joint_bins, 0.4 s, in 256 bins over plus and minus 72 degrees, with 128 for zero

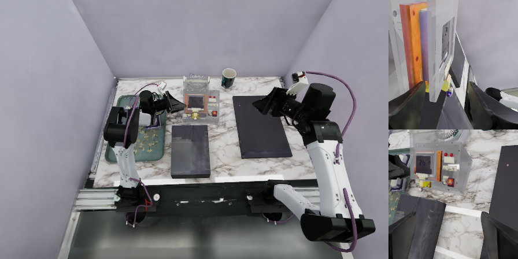R joints -4 57 66 -31 -27 15, 304 -232 322, 84 41 -35, 25 -87 -41, 77. L joints -6 122 61 58 62 -64, 436 98 134, 36 -93 -4, -36 -18 92, 51. Camera -111 45 851, 49 -1 -87, -1 -100 0

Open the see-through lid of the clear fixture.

128 139 116 153 105 165 219 126 119 127 115 127 128 146
